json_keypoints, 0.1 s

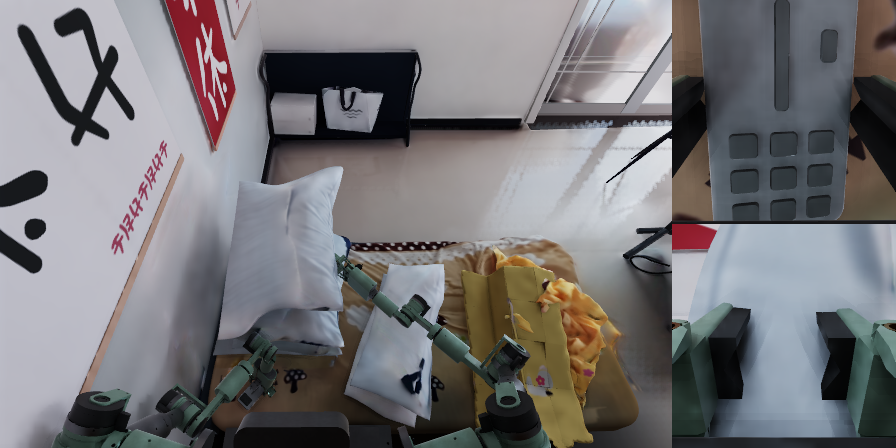R 648 -50 545, 70 71 9, 7 6 -100, 25. L 348 253 56, -4 28 -96, 61 77 19, 65. Camera -109 -61 1609, 65 0 -76, 0 -100 0
{"right": {"points": [564.8, -135.8, 534.1, 646.9, -51.6, 566.9, 649.9, -49.1, 522.2]}, "left": {"points": [353.4, 220.0, 171.6, 374.2, 286.1, 64.7, 321.9, 220.9, 48.2]}}

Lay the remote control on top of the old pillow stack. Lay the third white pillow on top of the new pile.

{"right": {"points": [564.6, -192.0, 543.8, 648.1, -108.0, 565.7, 649.6, -106.7, 545.8]}, "left": {"points": [349.0, 208.5, 194.1, 366.4, 270.6, 86.6, 321.6, 215.6, 72.0]}}
